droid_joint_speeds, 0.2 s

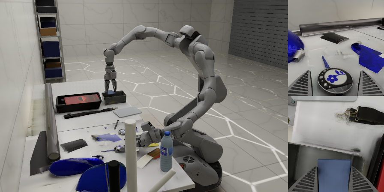R joints 68 -52 -146 -83 27 -6 60, 533 -376 107, 0 1 -100, 99 17 0, 65. L joints 45 35 -10 -60 -17 -1 -52, 633 397 36, 81 -46 -37, -49 -87 0, 98. Camera 976 1689 831, -32 -88 -34, -94 34 0

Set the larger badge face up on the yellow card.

[0.04, -0.01, 0.00, -0.01, 0.00, 0.00, 0.04, 0.52, 0.00, 0.00, 0.00, 0.00, 0.00, 0.00, 0.00, 0.17]
